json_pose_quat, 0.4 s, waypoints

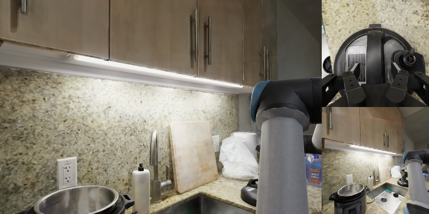R 422 -699 99, 37 -9 -93, -25 -97 0, 58. Camera 25 386 436, 72 -69 2, -69 -73 0
{"arm": {"position": [0.422, -0.699, 0.099], "rotation": [0.023, 0.974, -0.122, 0.191], "gripper": 0.058}}

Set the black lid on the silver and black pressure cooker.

{"arm": {"position": [0.425, -0.698, 0.100], "rotation": [0.021, 0.974, -0.116, 0.191], "gripper": 0.007}}
